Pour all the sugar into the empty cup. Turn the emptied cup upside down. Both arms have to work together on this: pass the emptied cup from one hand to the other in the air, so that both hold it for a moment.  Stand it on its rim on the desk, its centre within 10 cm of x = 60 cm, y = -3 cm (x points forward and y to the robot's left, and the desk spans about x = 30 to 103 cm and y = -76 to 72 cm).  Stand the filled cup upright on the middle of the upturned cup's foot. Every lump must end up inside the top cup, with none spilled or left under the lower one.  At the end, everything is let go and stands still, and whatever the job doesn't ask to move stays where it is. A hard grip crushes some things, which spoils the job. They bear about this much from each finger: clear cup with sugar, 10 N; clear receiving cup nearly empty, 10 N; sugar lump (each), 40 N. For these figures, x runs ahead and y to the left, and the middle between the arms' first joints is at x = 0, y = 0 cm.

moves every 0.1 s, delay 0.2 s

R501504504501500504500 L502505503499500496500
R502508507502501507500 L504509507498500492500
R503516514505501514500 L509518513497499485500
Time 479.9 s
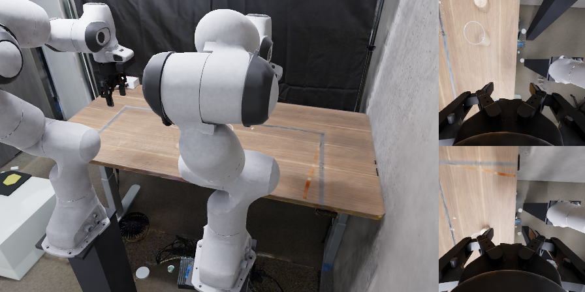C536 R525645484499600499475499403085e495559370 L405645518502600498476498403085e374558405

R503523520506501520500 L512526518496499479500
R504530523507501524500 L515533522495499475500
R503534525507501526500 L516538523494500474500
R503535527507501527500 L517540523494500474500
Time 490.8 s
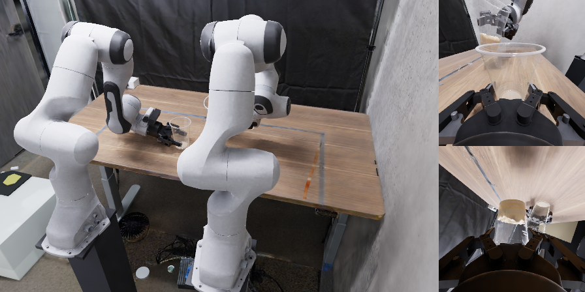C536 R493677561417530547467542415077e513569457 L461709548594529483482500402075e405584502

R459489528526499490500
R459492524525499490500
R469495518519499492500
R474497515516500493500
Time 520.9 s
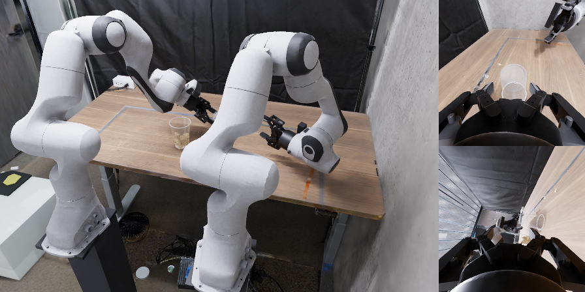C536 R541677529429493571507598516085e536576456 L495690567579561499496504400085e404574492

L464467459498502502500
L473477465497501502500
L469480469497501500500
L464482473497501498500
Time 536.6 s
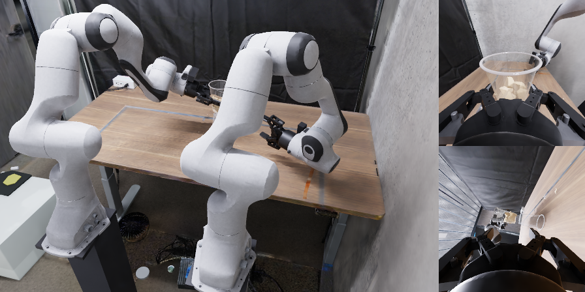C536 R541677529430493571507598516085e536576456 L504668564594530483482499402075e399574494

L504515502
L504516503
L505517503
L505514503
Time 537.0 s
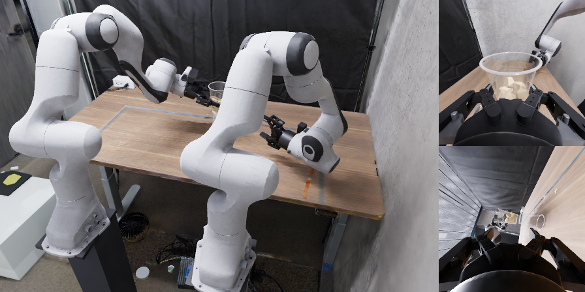C536 R541677529430493571507598516085e536576456 L503670564594531483483499402075e399574495

L505511504
L505508504
L506506505
L506506505
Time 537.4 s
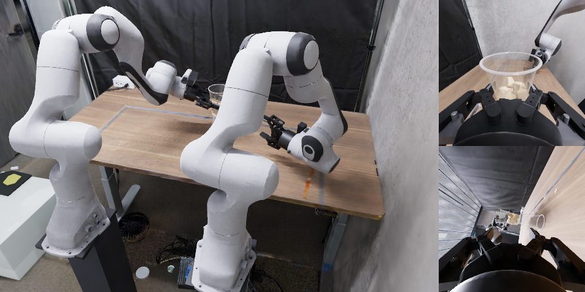C536 R541677529430493571507598516085e536576456 L503672564594531483482499402075e400575495

L506506505
L505505505
L505504505
L504503505
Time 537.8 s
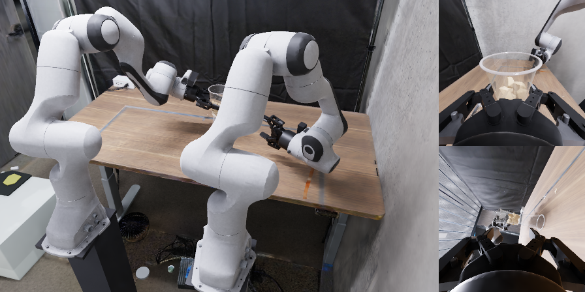C536 R541677529430493571507598516085e536576456 L503673564594531483482500402075e400576496

L502502503
L501502502
L499502500
L499502499
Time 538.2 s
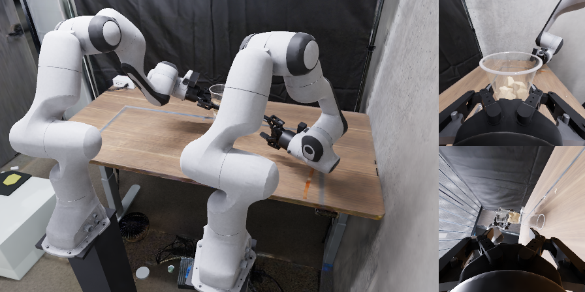C536 R541677529430493571507598516085e536576456 L505673565594530483482501402075e400577497

hold
hold
hold
hold
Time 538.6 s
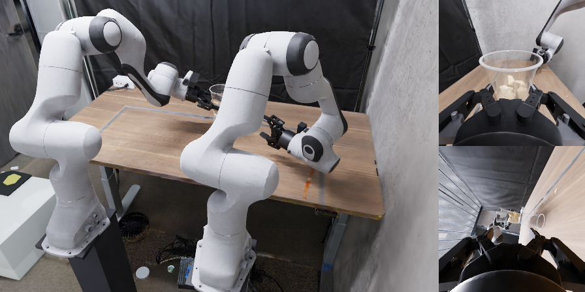C536 R541677529430493571507598516085e536576456 L505674565594530483482501402075e400578497

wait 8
L499499499501500501510
L499499499501500501510
L499500499501500501508
L499501498
L498509498
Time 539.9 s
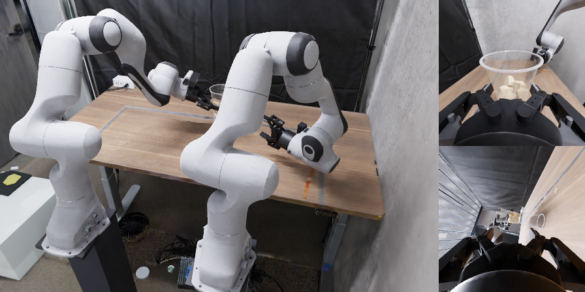C536 R541677529430493571507598516085e536576456 L505674565594530484483501402085e400577497

L497517498
L491521499
L487524501
L479519504
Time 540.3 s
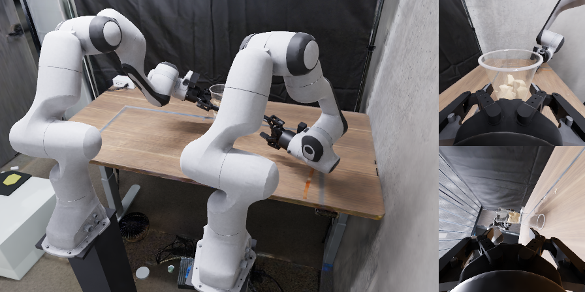C536 R541677529430493571507598516085e536576456 L504675565594531484483502402085e400577497

L473513505
L465504506
L458498505498502497500
L453493504498503497500
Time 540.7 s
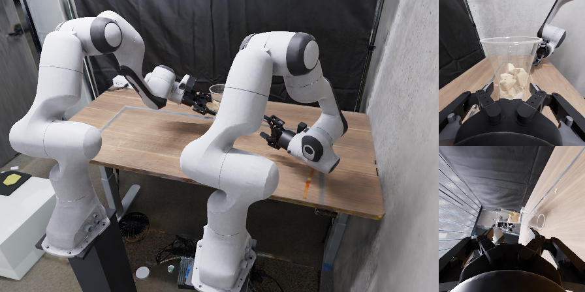C536 R541677529430493571507598516085e536576456 L498681567593533486484502401085e399578498

L454490502498503497500
L459488499499503497500
L466488496499503497500
L476490494499503498500
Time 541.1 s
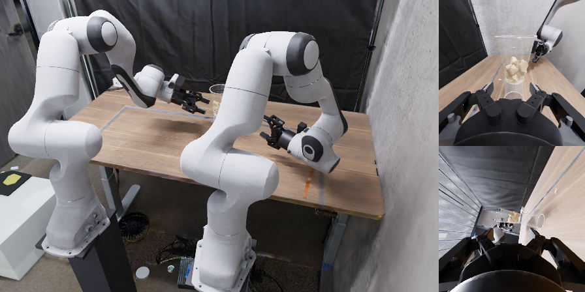C536 R541677529430493571507598516085e536576456 L485680571594532486484502401085e395577498

L480492493499503498500
L483494493498503498500
L484494493498503498500
L485495493498503498500
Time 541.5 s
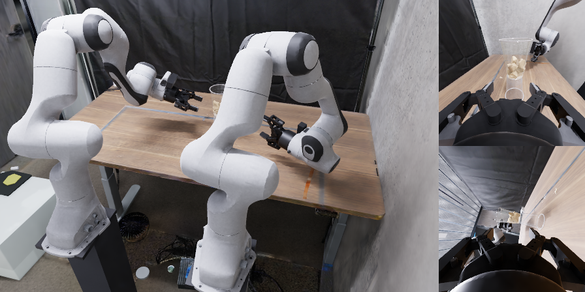C536 R541677529430493571507598516085e536576456 L479678572594532486484502401085e392576498

L485495493498502498500
L486494493498502498500
L486494493498502498500
L488494493498503498500
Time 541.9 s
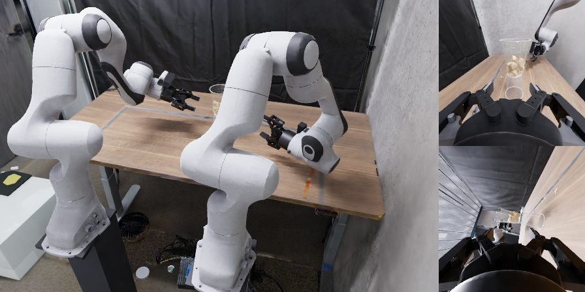C536 R541677529430493571507598516085e536576456 L476678572594532486485502401085e391575497

L490495493498503498500
L493496492498503498500
L495496492498503498500
L495496492498503498500
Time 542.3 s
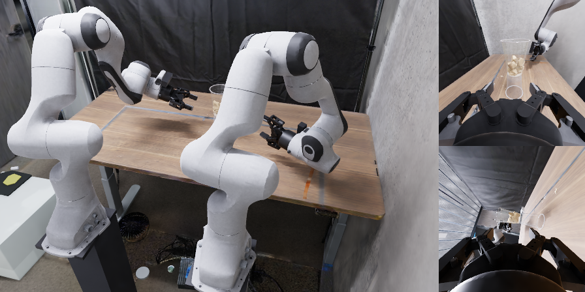C536 R541677529430493571507598516085e536576456 L474677573594532486484503401085e390575497

L496497494498502498500
L497498496
L499499498
hold
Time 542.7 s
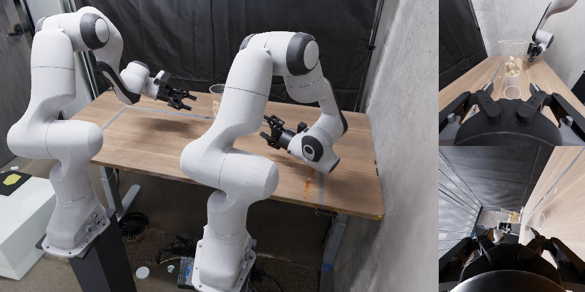C536 R541677529430493571507598516085e536576456 L472676571594531484482502402085e389575497

L502499500
L502499500
hold
hold
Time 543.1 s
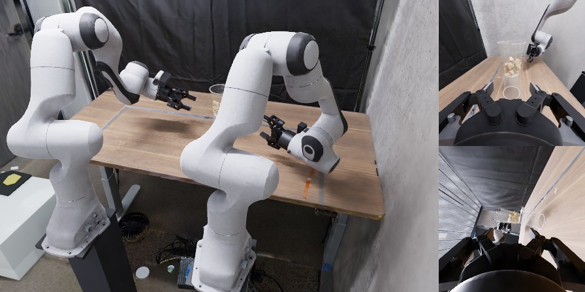C536 R541677529430493571507598516085e536576456 L473676570594530483482501402085e389575497

hold
hold
hold
hold
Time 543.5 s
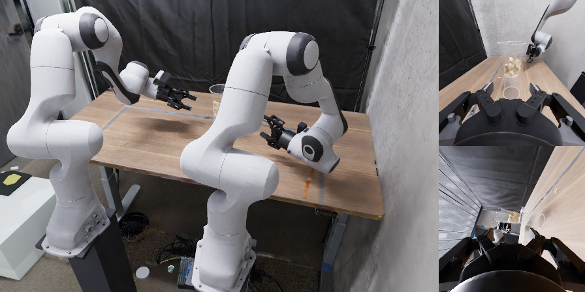C536 R541677529430493571507598516085e536576456 L472676570594530483482501402085e389575497

hold
hold
hold
hold
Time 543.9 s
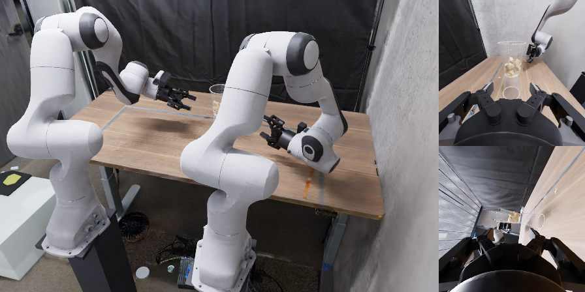C536 R541677529430493571507598516085e536576456 L472676570594530483482501402085e389575497

hold
hold
hold
hold
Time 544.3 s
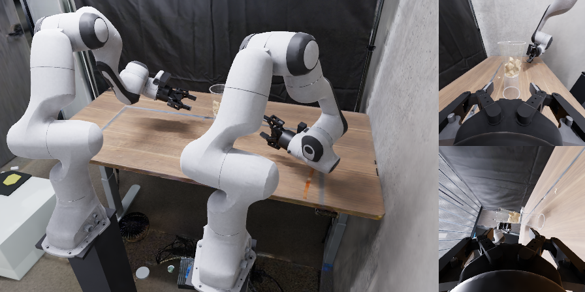C536 R541677529430493571507598516085e536576456 L472676570594530483482501402085e389575497

done
